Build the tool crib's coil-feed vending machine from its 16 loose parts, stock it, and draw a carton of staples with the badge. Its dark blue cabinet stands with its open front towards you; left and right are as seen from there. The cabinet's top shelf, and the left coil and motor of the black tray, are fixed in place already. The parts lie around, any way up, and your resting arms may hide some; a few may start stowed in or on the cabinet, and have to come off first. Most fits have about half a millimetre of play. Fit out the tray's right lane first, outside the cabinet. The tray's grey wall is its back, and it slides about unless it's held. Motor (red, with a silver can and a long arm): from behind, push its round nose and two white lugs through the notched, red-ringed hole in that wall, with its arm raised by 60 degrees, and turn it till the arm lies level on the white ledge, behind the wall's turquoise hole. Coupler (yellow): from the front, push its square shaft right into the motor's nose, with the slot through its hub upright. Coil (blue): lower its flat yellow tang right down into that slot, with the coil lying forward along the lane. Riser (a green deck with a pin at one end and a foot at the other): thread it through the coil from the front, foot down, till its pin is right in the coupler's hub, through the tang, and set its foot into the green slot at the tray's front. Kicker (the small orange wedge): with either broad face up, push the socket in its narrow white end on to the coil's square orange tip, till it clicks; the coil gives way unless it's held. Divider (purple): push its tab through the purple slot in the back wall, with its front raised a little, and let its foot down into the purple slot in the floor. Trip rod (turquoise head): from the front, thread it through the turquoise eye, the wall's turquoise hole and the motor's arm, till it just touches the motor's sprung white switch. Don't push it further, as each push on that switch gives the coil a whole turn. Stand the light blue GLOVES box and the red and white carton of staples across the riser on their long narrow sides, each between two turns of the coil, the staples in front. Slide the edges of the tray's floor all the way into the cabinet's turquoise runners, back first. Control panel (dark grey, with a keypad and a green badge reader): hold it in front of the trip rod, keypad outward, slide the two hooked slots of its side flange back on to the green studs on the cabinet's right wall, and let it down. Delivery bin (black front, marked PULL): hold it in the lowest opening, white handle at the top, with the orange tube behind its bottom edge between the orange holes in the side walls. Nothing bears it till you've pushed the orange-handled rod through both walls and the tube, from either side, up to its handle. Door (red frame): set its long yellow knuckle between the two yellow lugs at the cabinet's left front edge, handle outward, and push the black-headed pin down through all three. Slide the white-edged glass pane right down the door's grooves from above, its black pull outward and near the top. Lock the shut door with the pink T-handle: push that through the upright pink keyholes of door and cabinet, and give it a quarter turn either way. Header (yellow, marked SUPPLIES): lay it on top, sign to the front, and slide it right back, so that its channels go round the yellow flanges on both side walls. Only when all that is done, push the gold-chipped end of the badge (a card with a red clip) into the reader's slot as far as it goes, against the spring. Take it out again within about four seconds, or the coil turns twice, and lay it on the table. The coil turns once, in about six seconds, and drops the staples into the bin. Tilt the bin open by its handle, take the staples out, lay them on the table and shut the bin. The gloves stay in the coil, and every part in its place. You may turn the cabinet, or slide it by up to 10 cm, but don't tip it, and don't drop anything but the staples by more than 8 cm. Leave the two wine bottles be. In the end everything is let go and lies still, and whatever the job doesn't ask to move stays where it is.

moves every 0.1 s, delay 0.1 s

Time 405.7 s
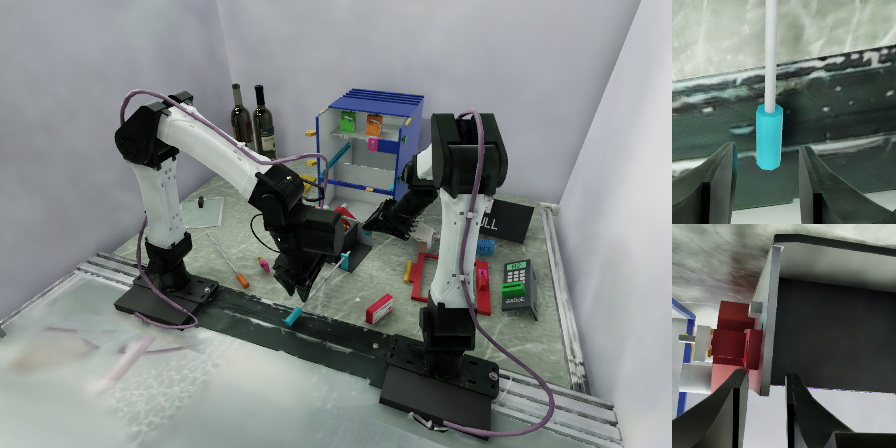C536 R523649449453584526463507407012 L483646387517594529585501447028

hold
hold
hold
hold
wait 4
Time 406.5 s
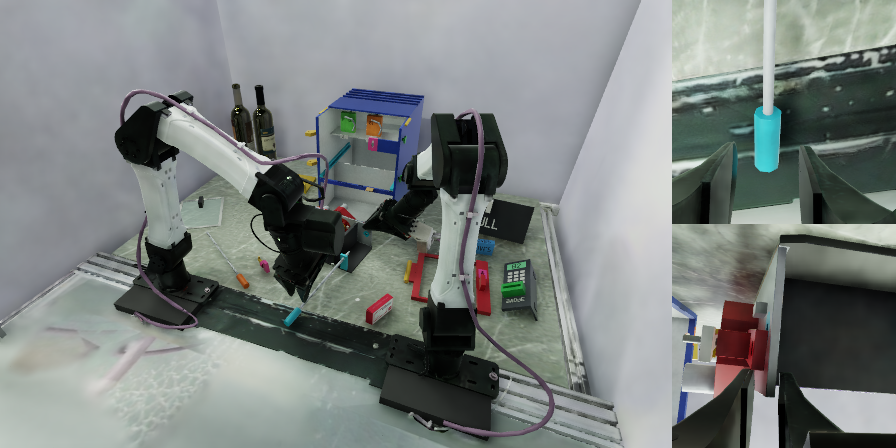C536 R523649449453584526463507407009 L483646387517594529585501447028

R500502499
R500504499
R500506499
R500508499
R500509500
R500511500
